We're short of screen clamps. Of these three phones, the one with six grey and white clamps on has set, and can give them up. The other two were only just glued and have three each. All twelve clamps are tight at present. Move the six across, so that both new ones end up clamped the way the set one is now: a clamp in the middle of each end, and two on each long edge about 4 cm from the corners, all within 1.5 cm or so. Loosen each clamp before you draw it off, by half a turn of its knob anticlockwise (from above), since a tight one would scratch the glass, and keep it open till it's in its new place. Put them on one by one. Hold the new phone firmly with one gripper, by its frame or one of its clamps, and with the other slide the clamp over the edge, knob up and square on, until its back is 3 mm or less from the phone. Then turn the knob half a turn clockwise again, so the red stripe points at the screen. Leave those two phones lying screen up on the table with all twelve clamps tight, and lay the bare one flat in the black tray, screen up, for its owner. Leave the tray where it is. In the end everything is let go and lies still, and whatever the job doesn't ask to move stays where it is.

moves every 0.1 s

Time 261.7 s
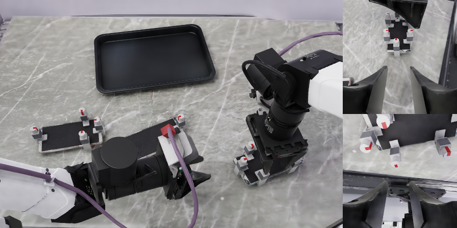C556 R560654321503600505595495530036 L522646317591524534535503406036

R493498506501417509500 L495516501498500505500
R492498507503417510500 L497513502499500504500
R490497508505417511500 L498509502
R489497507507423512500 L499509502
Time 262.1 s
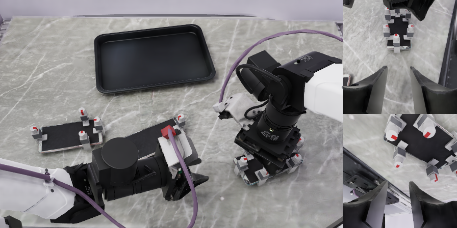C556 R561654323494600503549501587036 L522648317590526534535503406036

R488497506508428512500 L498509502
R491500501507443511500 L499508502
R493505498505455509500 L499507502
R493507497503471507500 L500505501
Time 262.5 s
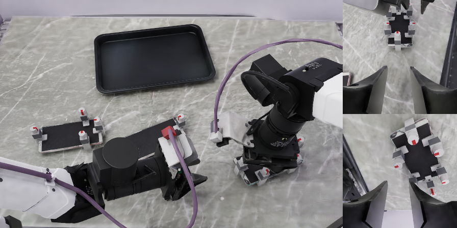C556 R560654325486599501500498600036 L521649317590528534535503406036

R493506498502481506500 L501502500
R492503500502489506500
R492502500501493505500
R492501499501496505500
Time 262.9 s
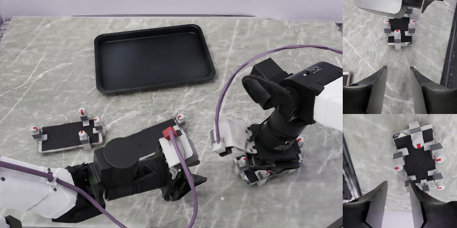C556 R560655325485599501489498599036 L521650317590528534535503406036

R492501498501497505500
R493501498501498504500
R495501499500499503500
R497500500
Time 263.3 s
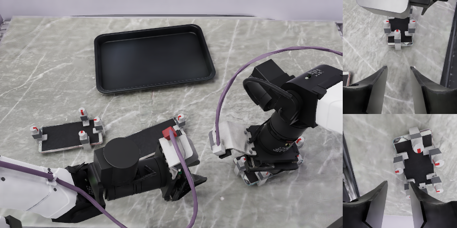C556 R559655324481598501487496599036 L521650317590528534535503406036

hold
hold
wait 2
R498506504501500501500
R495510508503500502500
